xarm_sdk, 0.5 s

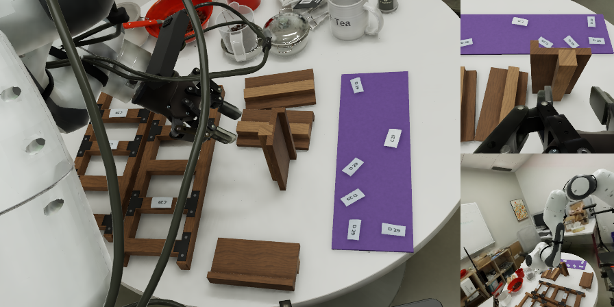R 516 -99 151, -26 -68 -68, -94 34 2, 46. Camera -84 -175 853, 61 10 -79, -15 -96 -23
arm.set_servo_cartesian([515.8, -98.5, 150.5, 178.4, -46.9, -108.5])
arm.set_gripper_position(445)

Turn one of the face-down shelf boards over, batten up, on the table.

arm.set_servo_cartesian([517.4, -107.7, 148.3, 179.9, -48.8, -110.7])
arm.set_gripper_position(446)
